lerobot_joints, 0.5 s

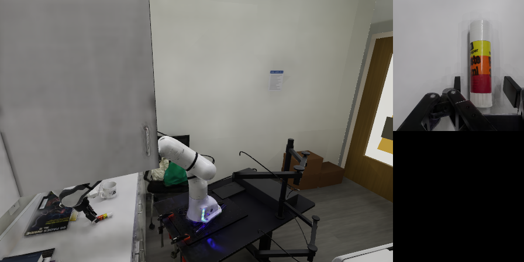R joints 2 50 -30 -85 11 106 -35, 546 -259 30, -44 -3 -90, -9 100 1, 59. Camera 563 863 857, -51 -81 -29, -84 54 0
{"j1.pos": 2.0, "j2.pos": 50.2, "j3.pos": -30.1, "j4.pos": -84.8, "j5.pos": 11.3, "j6.pos": 106.5, "j7.pos": -35.1, "grip.pos": 67}

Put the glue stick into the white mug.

{"j1.pos": 2.4, "j2.pos": 50.0, "j3.pos": -30.2, "j4.pos": -86.7, "j5.pos": 11.7, "j6.pos": 109.3, "j7.pos": -34.2, "grip.pos": 66}
